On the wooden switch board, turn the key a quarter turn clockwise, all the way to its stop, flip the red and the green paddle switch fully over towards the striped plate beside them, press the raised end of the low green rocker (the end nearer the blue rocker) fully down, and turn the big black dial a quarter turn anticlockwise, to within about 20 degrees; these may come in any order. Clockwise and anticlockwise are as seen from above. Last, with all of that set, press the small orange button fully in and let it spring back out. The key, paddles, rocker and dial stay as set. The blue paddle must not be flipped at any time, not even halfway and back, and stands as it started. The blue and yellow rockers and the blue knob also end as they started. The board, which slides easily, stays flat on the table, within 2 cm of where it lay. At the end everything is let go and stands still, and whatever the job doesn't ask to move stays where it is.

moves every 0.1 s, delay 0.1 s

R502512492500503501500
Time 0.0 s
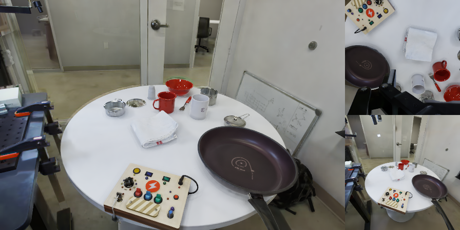C531 R463505380518598511441502581088e339418336

R503524483500507502500
R505535475500510502489
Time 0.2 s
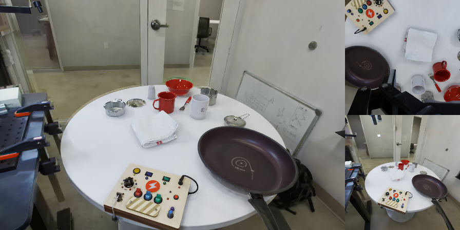C531 R463507379518598511442502581088e340418336

R507540470499512503489
R508542469499513503490
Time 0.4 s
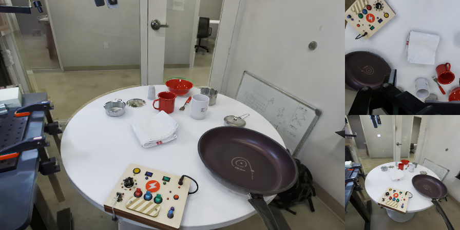C531 R464512376517598510446501584082e341417337

R507532475499510502500
R507532475499510502493
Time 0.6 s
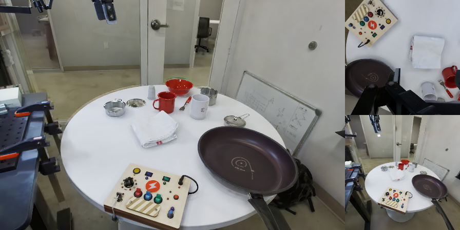C531 R464518372516598509450500587077e344416339

R507533474498511502493
R507537471498512502493
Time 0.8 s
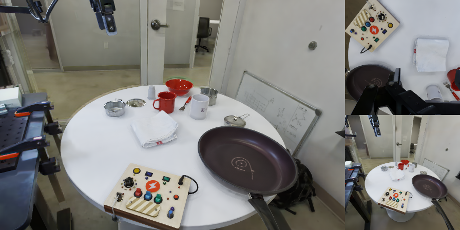C531 R465521369515598509453499588076e346415340

R506531475498510501500
R506533475499510502493
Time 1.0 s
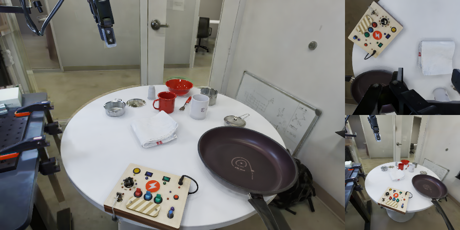C531 R466528365514599508459499591069e350414341

R507534474499510502493
R507538472499512502495
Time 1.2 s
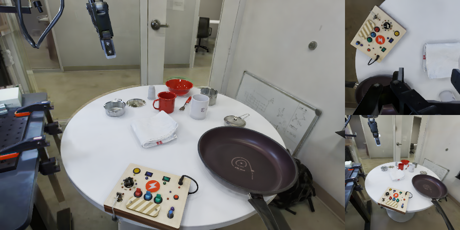C531 R466533362513599507463498593065e354414342

R506532476498510502500
R506534476498510502493
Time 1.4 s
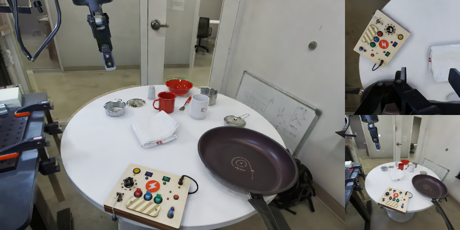C531 R467538358513599506468498595062e358413343

R507535475499511502493
R508539473499512503492
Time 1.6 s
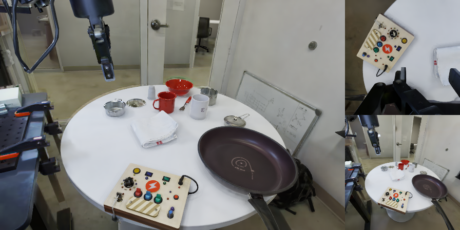C531 R468541356512599505472498596063e362413344

R506533477499510503500
R507534477499510503493
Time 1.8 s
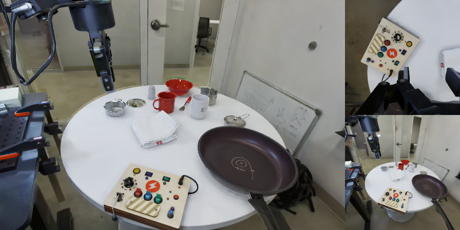C531 R468548351511599504478499597055e368413345

R509535477500511502493
R511539475500513502495
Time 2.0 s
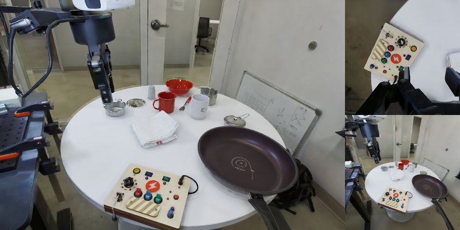C531 R468552349510599503480499598054e372413346

R511533478500510502500
R511535477499510503493
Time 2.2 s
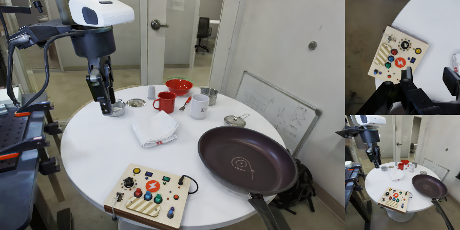C531 R468557346509600503487498599048e378414347

R512537476499510503493
R512540474499510503492
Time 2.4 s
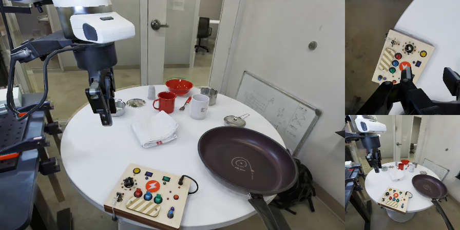C531 R469563343508600502494498600045e385415349

R511534477499508503500
R511537477499508503493
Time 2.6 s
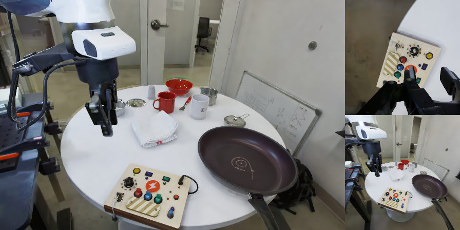C531 R470569339506600502499498600041e392417350

R511539479499509502493
R512543478500510502494
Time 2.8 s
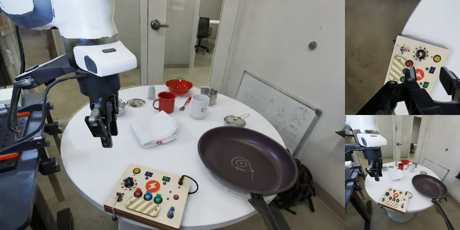C531 R470574336505600501504499600036e398420351

R510537482500508502500
R510537484500507502495
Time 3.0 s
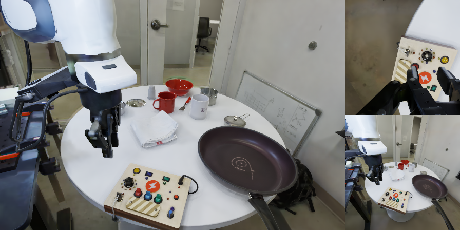C531 R471579333504600500509499600034e404423351

R510535487500507502495
R510532489500507502495
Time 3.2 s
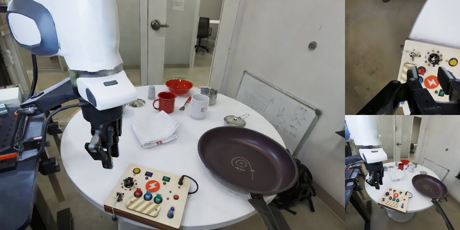C531 R471583331503600500512500599033e408425351

R509527491500505501500
R509523493501505501500
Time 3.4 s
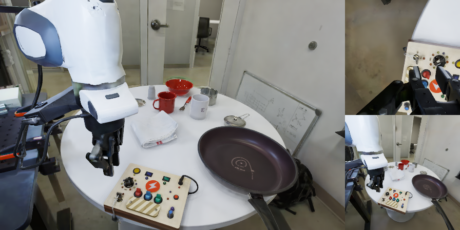C531 R471588330501600500516500599028e413428351

R508519495501505500500
R508516496501504500500
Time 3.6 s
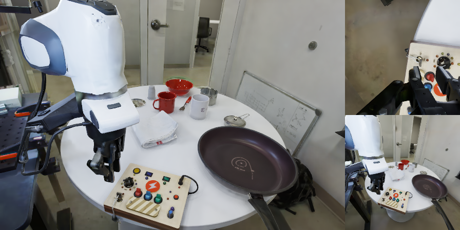C531 R472592328500600499518501598028e417432350

R507514497501504500500
R507512498501503500500
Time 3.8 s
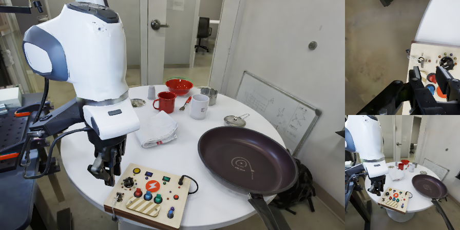C531 R472594328500600499520501598028e418433350

R506509499
R506509499500503499500
